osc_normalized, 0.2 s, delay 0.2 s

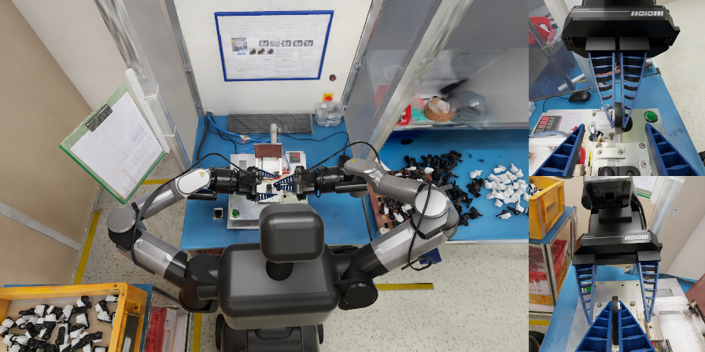R 332 -28 283, 14 92 -38, 96 -4 26, 6. L 341 -16 264, 6 -95 -32, -97 3 -26, 62. Camera -161 46 1213, 50 -3 -87, -5 -100 0

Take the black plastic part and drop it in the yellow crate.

[0.002, 0.005, 0.003, 0.000, 0.000, 0.000, 1.00, 0.002, -0.012, -0.004, 0.000, 0.000, 0.000, -0.25]
